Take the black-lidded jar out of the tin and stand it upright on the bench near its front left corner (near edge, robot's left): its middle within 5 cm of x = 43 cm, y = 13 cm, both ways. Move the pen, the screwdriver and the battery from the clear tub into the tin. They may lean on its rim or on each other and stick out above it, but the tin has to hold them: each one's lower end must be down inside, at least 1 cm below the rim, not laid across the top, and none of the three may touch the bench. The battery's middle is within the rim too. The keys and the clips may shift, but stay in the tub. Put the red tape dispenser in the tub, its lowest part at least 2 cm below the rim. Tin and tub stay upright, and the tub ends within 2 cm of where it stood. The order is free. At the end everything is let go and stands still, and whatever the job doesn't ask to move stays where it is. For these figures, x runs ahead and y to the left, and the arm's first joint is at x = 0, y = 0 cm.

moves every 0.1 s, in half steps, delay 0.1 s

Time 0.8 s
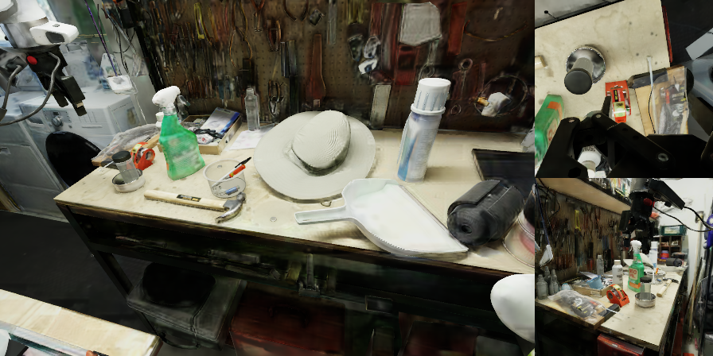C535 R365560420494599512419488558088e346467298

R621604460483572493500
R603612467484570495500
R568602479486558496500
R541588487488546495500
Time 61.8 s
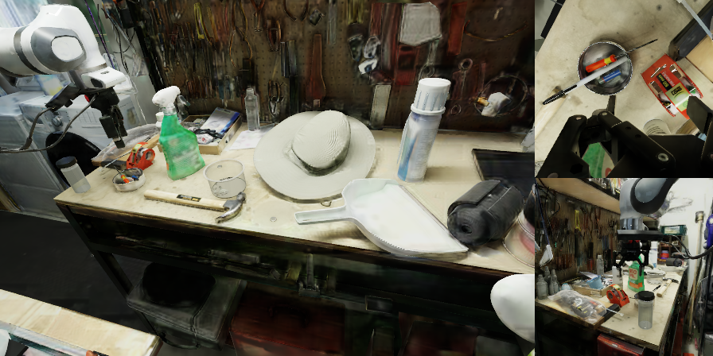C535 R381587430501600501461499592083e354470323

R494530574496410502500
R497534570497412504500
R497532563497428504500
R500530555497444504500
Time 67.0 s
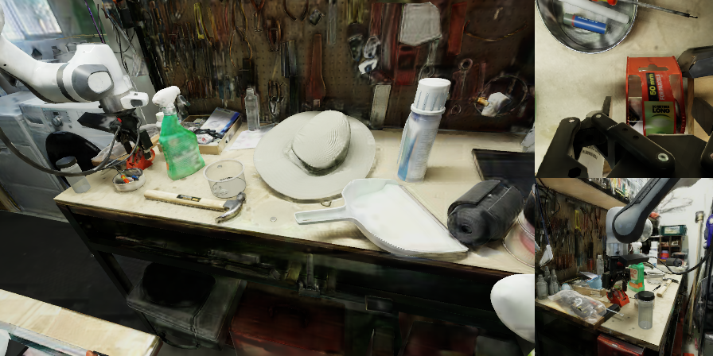C535 R381608442500600500412500548088e357480343

R500498504
hold
hold
hold
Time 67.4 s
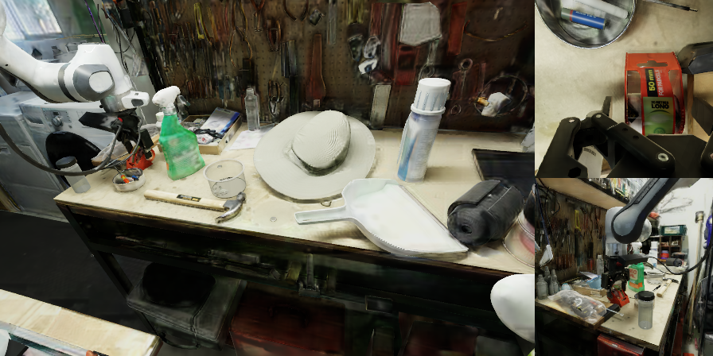C535 R381608443500600500413500548088e358480344

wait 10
R499498498500500500460
R500498500500500500460
R500498500500500500460
R500498500500500500460
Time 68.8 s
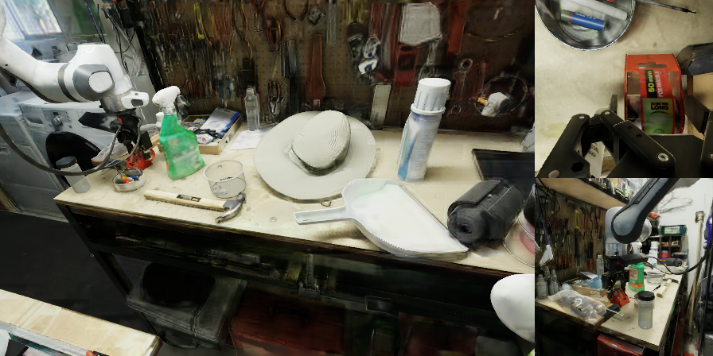C535 R381608443500600500413500549071e357480344

R500496500500500500460
R500496500500500500460
R500474500500500500460
R500452500500500500460
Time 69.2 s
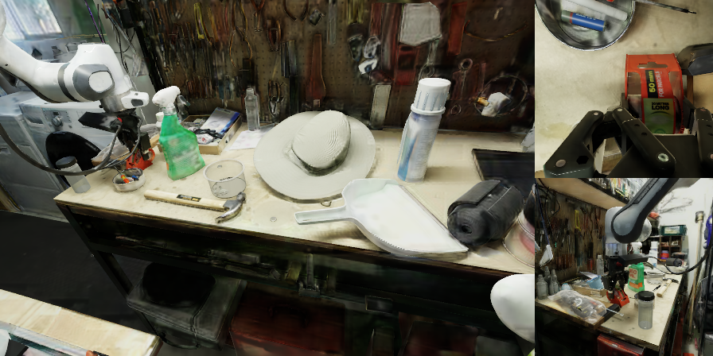C535 R381608443500600500413500549056e357480343

R498402496500500500460
R498360492
R499338460504502498490
R500336425506506494490
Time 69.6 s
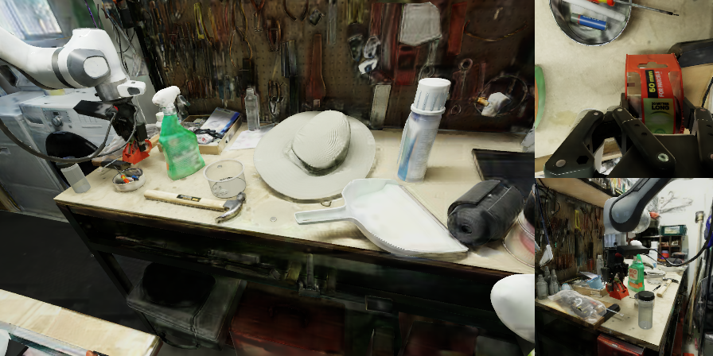C535 R381596443499600499413500549056e356477338

R504380373509510491490
R506426329511512487490
R517468300514514483490
R526488291517514482490
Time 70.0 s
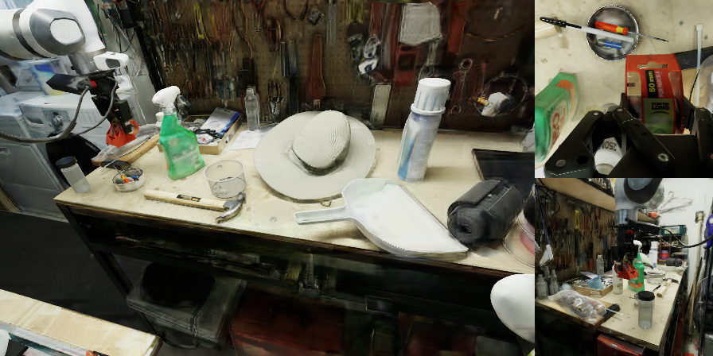C535 R382578430501600502416500554056e354470319

R559494305522516481490
R586492318524516480490
R620492347524516480490
R640492372524514480490
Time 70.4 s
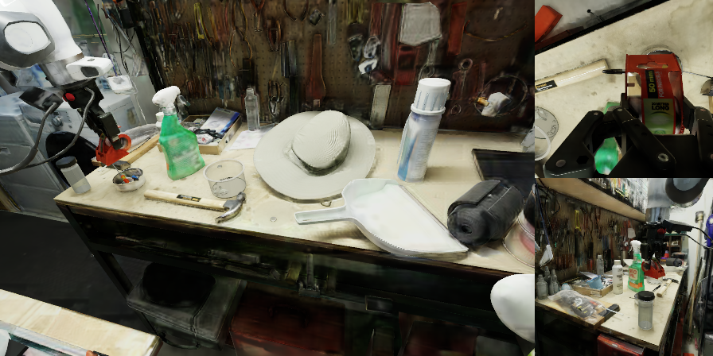C535 R391577403508599507421502562056e350467295

R655494403524512480490
R666496424521510480490
R674500456521508480490
R682502479518508479490
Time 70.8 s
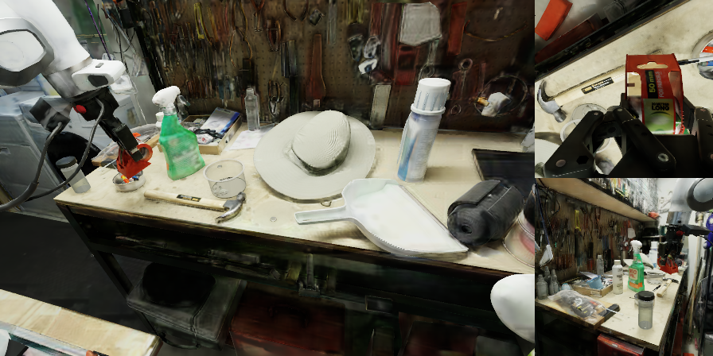C535 R414576388516598515429500570056e348468284

R683508515515508478490
R687512544513510477490
R682516577511508478490
R677520596507508480490
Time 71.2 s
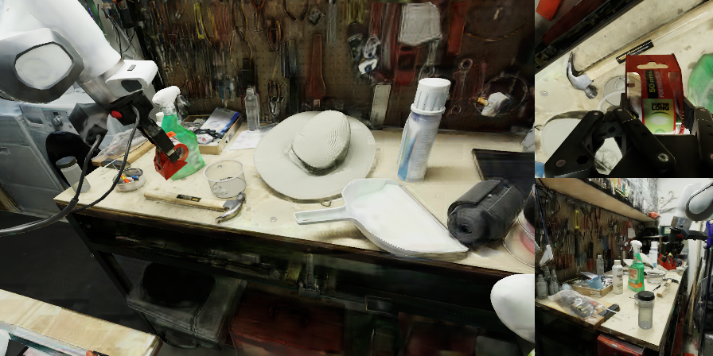C535 R437576387524594523435498576056e352468291

R648520593507506483490
R620518583504502486490
R580512559503498489490
R550504539501496490490
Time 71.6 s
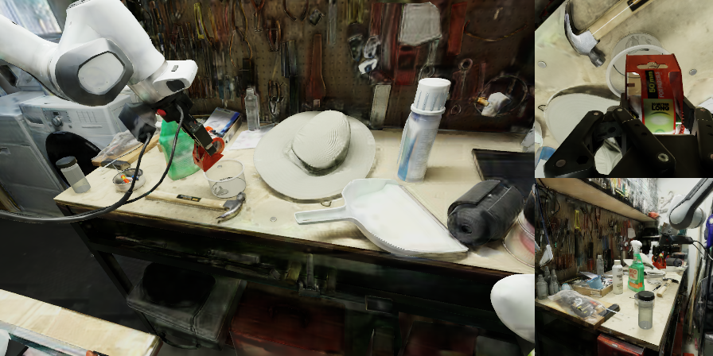C535 R456579398530592525440498580056e361468309

R530496522502494492490
R518492513501494493490
R515490510502494495490
R512492509502494495490
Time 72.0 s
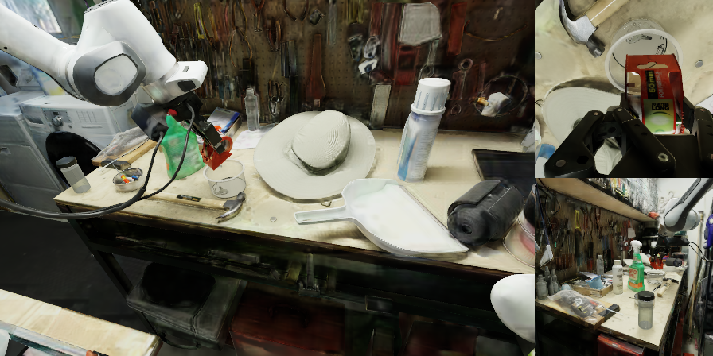C535 R460580401531592524440499580056e364469314

R511494508502494495490
R507498505
R504502503
hold
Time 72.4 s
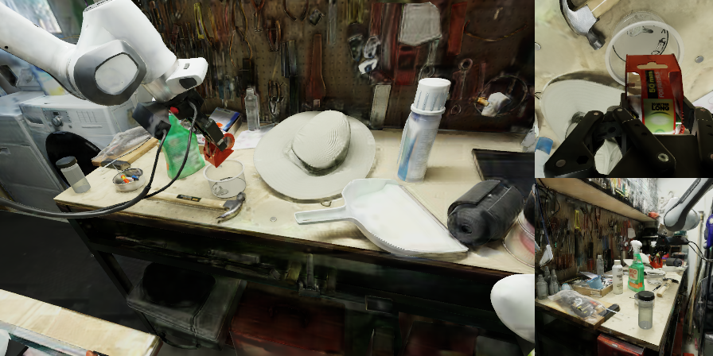C535 R461579401533591526438500579056e364469314

hold
hold
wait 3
R500516500
R500534500
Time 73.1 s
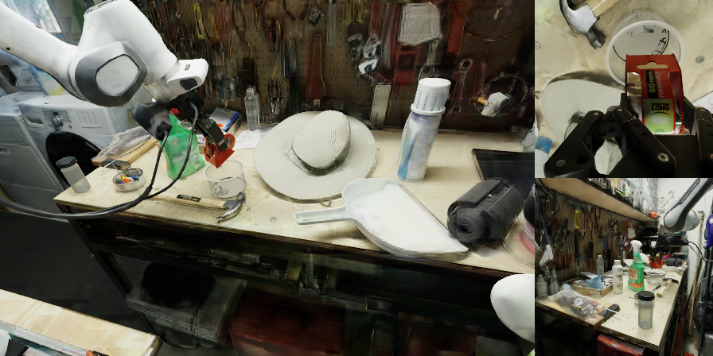C535 R461580402533591526438500579056e364470315

R499548498
R496560497
R495562496
R494562497
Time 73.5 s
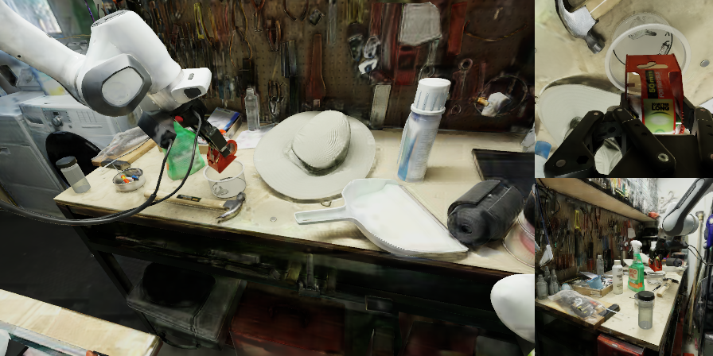C535 R462585402533591526438500579056e366471318

R492558498
R490558499
R488556499
R489556497
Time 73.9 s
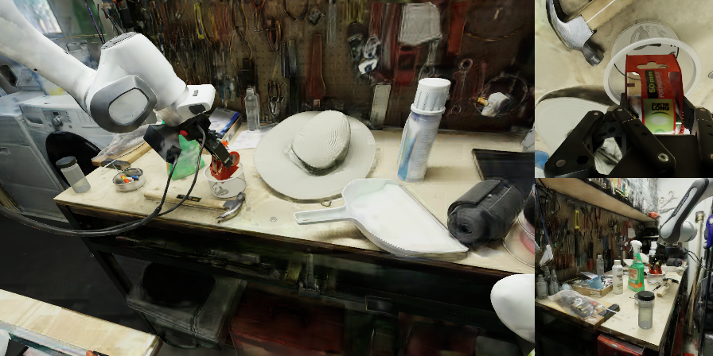C535 R462593402533591526438500579056e368473324

R491552496
R494546494
R494530494
R494516494
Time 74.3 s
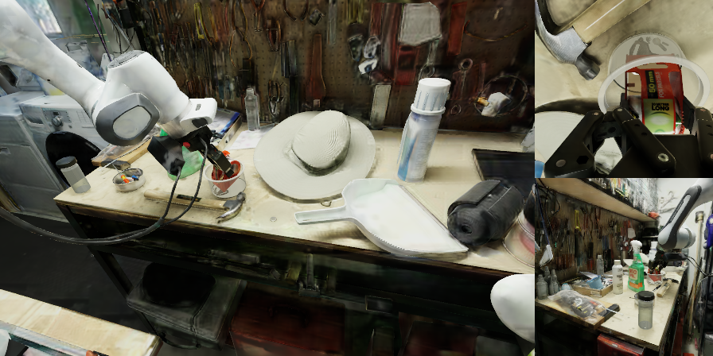C535 R462600402533591526438500579056e370475328

R493506495
R493500495
R491500496
R491500496
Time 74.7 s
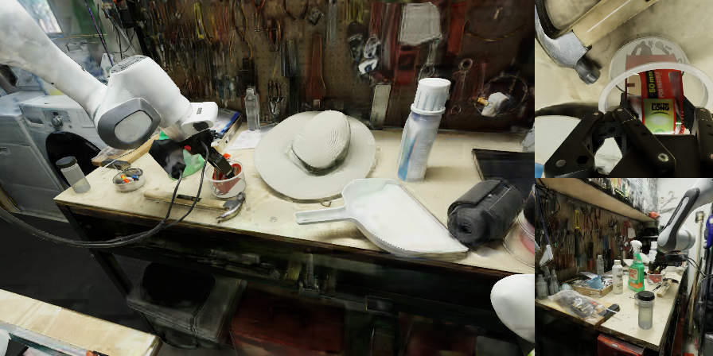C535 R462602402533591526438501579056e371476329

R493500495
R493500495
R493498495
R493498495
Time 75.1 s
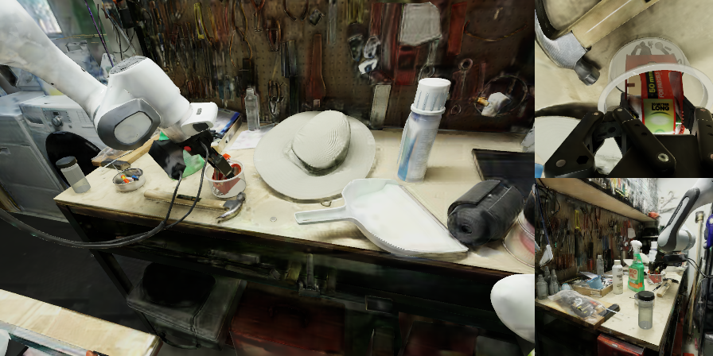C535 R462602402534591526438500579056e371476329

R494498497
R494498497
hold
hold
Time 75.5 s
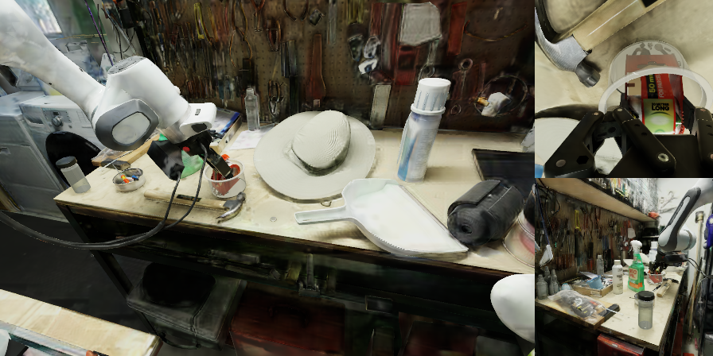C535 R461602401533591526438500579056e371475329

hold
hold
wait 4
R501500502500500500514
R501500502500500500514
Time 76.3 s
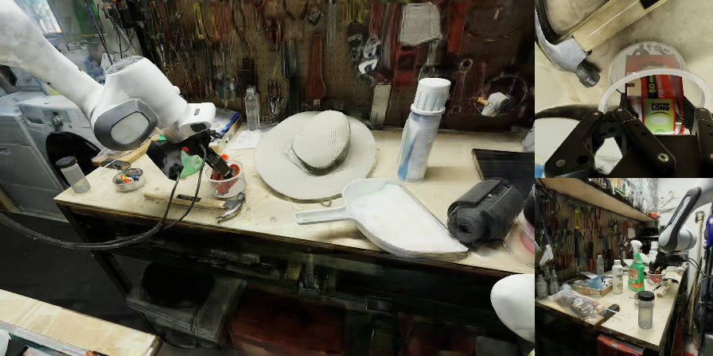C535 R461602401533591526438500579056e370475328

R503500501500500500514
R503500501500500500508
R499480498
R495460496
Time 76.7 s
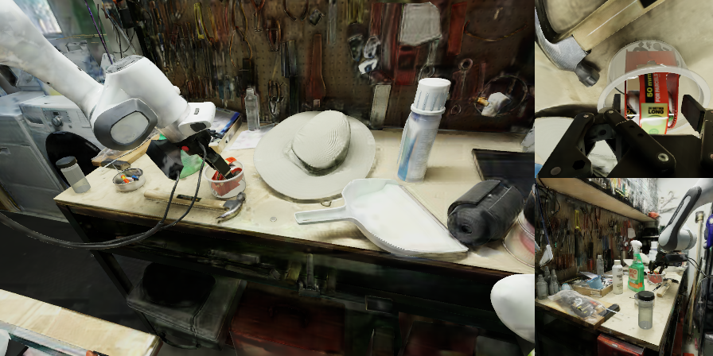C535 R461601401533591526438500579070e370475327

R491416487494500506500
R487378475491502512500
R490350465480504527500
R496336454473504538500
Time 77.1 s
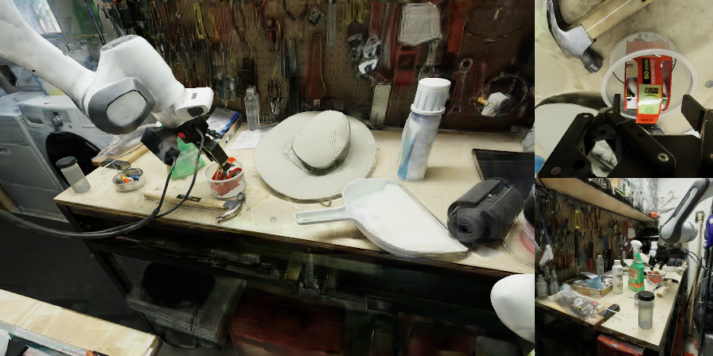C535 R460591400530592523436501577070e367472321

R505360459473506535500
R512392468474504528500
R516446483482502517500
R515488494486500508500
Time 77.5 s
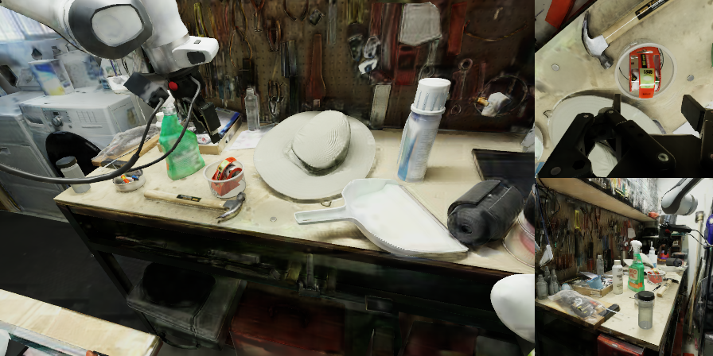C535 R458569394513598513438498578070e363469311

R516510500492500502500
R516518505493502499500
R516516505493502499500
R516512505
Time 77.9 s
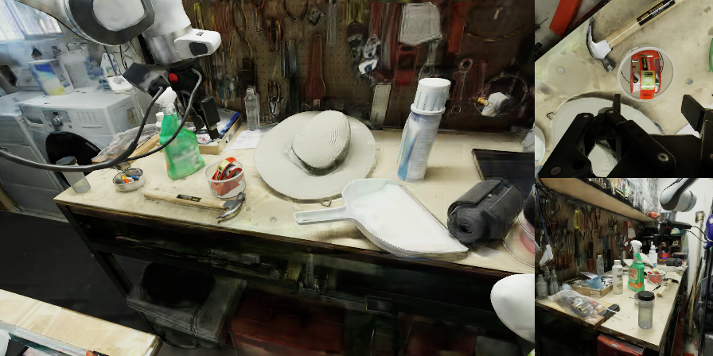C535 R458568393511599510437498578070e363469311

R516508505
R514504504
R509502500
hold
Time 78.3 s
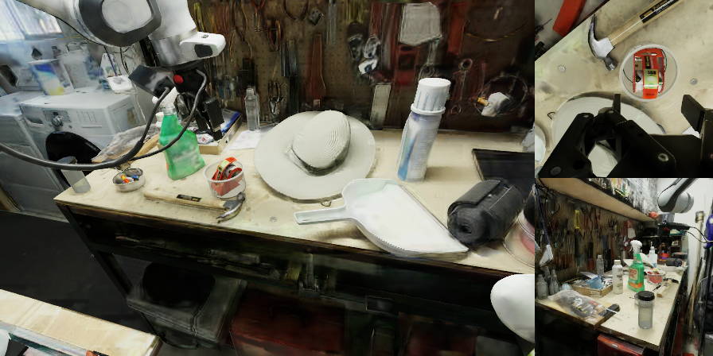C535 R460569394511599508437500578070e364470314

hold
R496496497
R496498497
R495498498
R495498498
R495498498
